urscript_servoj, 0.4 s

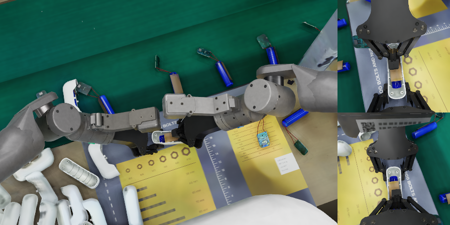R joints 69 53 -117 -103 53 11 10, 332 -71 45, 16 62 -76, 97 -25 0, 0. L joints -68 29 115 -76 -46 -5 -36, 340 -32 17, -18 -71 -69, -97 25 0, 29. Camera 124 15 889, 29 -10 -95, -32 -95 0
servoj([1.2127, 0.9215, -2.0506, -1.7906, 0.9216, 0.1920, 0.1741]) # right
rq_move(255) # right
servoj([-1.1853, 0.4978, 2.0112, -1.3246, -0.8102, -0.0838, -0.6273]) # left
rq_move(154) # left

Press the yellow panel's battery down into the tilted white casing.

servoj([1.1899, 0.9040, -2.0582, -1.7632, 0.9147, 0.1748, 0.1681]) # right
rq_move(255) # left
